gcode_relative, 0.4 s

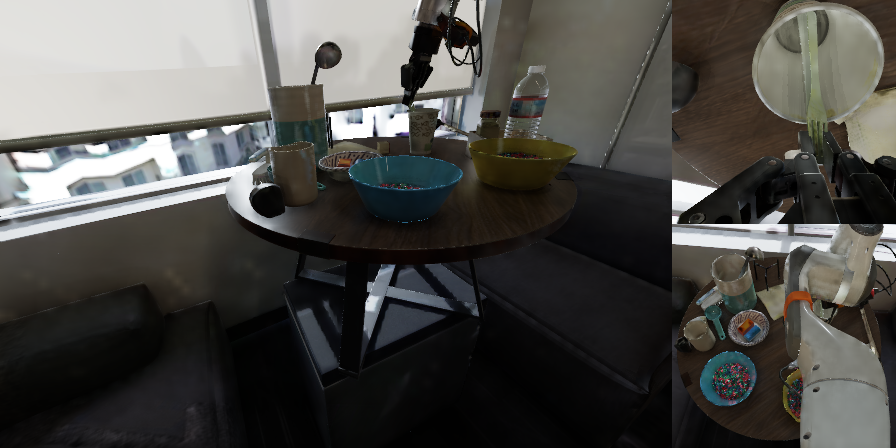R 759 -132 140, 27 6 -96, -21 98 0, 9. Camera 203 501 202, 73 -49 -47, -58 -82 -6

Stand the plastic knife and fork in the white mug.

G91 G1 X-19.6 Y-4.9 Z86.1 A2.7 B-11.0 C-0.3 S0.4
